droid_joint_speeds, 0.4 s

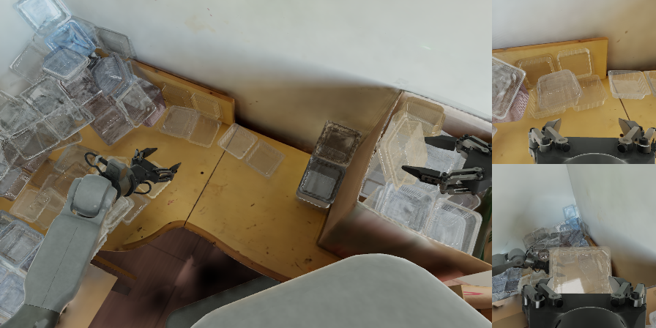R joints 12 -59 -43 120 92 -24 -63, 266 -388 515, 72 56 -41, 51 -82 -23, 86. L joints 20 -56 23 -76 -32 28 25, 628 38 127, 50 -64 -59, -80 -60 -2, 89. Camera 99 -9 1080, 40 -15 -90, -35 -94 0

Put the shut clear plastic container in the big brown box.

[-0.19, -0.22, 0.20, -0.13, -0.37, 0.15, -0.36, 0.07, 0.08, -0.16, -0.12, 0.04, -0.06, 0.07, -0.36, 0.01]
